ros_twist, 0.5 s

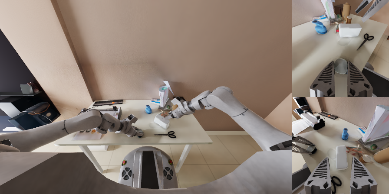R 270 -156 123, 44 44 -78, 70 -71 -1, 96. L 195 69 28, 42 -45 -79, -73 -68 0, 55. Base. Camera -236 22 614, 86 -1 -51, -1 -100 0

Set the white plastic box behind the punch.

right_twist: {linear: {x: 0.045, y: 0.041, z: -0.139}, angular: {x: -0.03, y: 0.02, z: 0.03}}
right_gripper: {position: 0.097}
left_twist: {linear: {x: -0.004, y: 0.002, z: 0.042}, angular: {x: -0.03, y: 0.00, z: 0.01}}
left_gripper: {position: 0.073}
cmd_vel: {linear: {x: 0.000, y: 0.000}, angular: {z: 0.000}}
